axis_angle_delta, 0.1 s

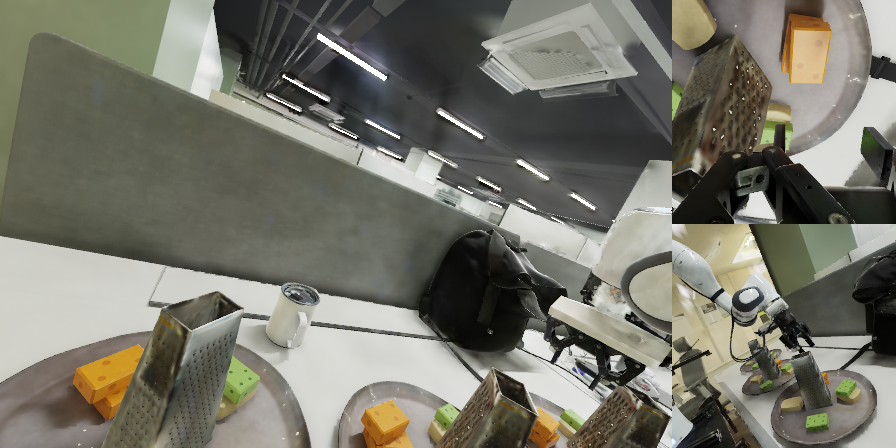R 521 -211 163, 9 -36 -93, 97 22 1, 60. Camera 312 513 346, 88 -45 -16, -37 -86 36

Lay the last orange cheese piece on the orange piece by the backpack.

position: -0.7 0.6 1.3; rotation: 0.48 0.85 -0.20 1.3; gripper: 6.0
